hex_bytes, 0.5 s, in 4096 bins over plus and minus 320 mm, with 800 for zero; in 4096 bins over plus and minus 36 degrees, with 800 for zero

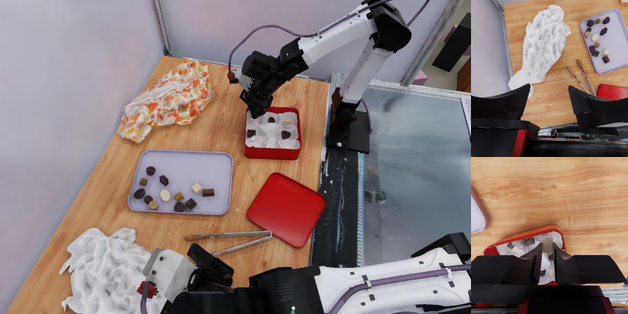R 59 751 685, -49 86 16, 31 1 95, 22. L -92 585 84, -70 64 30, 39 0 92, 86. Camera 817, -1 83 55, 100 1 0

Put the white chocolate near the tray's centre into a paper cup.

80182180A800807801D29800800800800800800000
